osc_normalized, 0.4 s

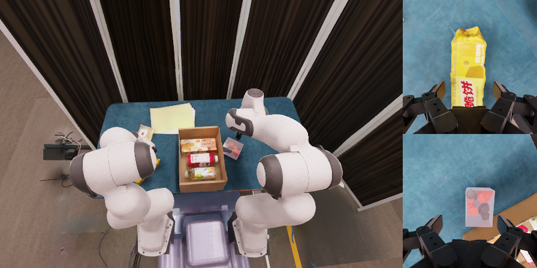R 450 -213 205, 0 0 -100, -88 48 -1, 85. L 295 334 63, 0 -1 -100, -60 -80 1, 76. Camera -196 33 1198, 54 -1 -84, 1 -100 2

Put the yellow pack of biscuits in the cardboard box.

[0.000, 0.000, 0.000, 0.000, 0.000, 0.000, -1.00, 0.000, 0.004, -0.170, 0.000, 0.000, 0.000, -0.72]
